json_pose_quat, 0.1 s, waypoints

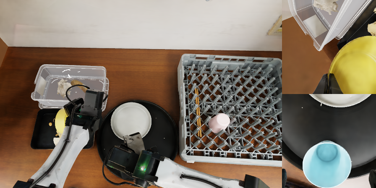R 150 49 138, 28 8 -96, 32 -95 2, 94. L 330 325 174, 44 69 -57, -59 -25 -76, 4. Camera 35 39 913, 44 1 -90, 2 -100 0
{"right": {"position": [0.150, 0.049, 0.138], "rotation": [0.014, -0.975, -0.164, -0.147], "gripper": 0.094}, "left": {"position": [0.330, 0.325, 0.174], "rotation": [0.460, -0.790, 0.403, -0.047], "gripper": 0.004}}

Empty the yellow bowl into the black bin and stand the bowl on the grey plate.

{"right": {"rotation": [0.014, -0.976, -0.163, -0.145]}, "left": {"position": [0.342, 0.269, 0.175], "rotation": [0.307, -0.871, 0.358, -0.138], "gripper": 0.000}}
